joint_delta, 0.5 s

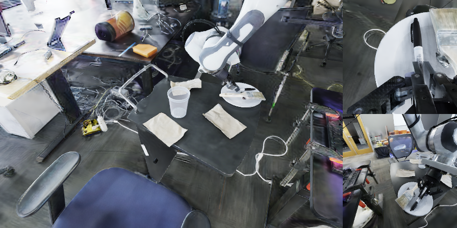R joints -11 61 -3 -81 -24 104 -26, 494 -226 23, -64 -30 -70, -44 90 1, 10. Camera 428 600 591, 33 -64 -69, -89 -45 -2

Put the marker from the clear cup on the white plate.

R502499499495498505505515
